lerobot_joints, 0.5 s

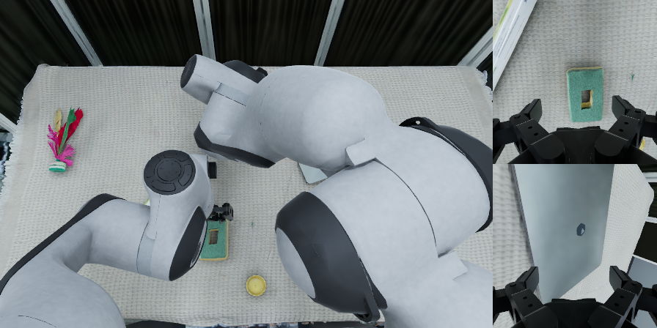R joints 24 33 2 -106 -44 107 -6, 548 -146 93, -2 -73 -68, 23 -67 71, 85. L joints 2 -18 -36 -165 -20 150 -59, 306 84 115, 1 0 -100, 0 -100 0, 85. Camera 151 -15 872, 35 0 -94, -1 -100 0
{"right_j1.pos": 23.9, "right_j2.pos": 33.2, "right_j3.pos": 2.3, "right_j4.pos": -106.3, "right_j5.pos": -44.0, "right_j6.pos": 106.9, "right_j7.pos": -5.8, "right_grip.pos": 100, "left_j1.pos": 2.4, "left_j2.pos": -17.6, "left_j3.pos": -35.5, "left_j4.pos": -165.1, "left_j5.pos": -20.1, "left_j6.pos": 149.6, "left_j7.pos": -59.2, "left_grip.pos": 100}

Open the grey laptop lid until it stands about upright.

{"right_j1.pos": 23.5, "right_j2.pos": 36.6, "right_j3.pos": 1.6, "right_j4.pos": -105.3, "right_j5.pos": -44.9, "right_j6.pos": 109.4, "right_j7.pos": -4.6, "right_grip.pos": 100, "left_j1.pos": 5.7, "left_j2.pos": -27.2, "left_j3.pos": -29.2, "left_j4.pos": -166.4, "left_j5.pos": -20.8, "left_j6.pos": 140.5, "left_j7.pos": -49.3, "left_grip.pos": 100}
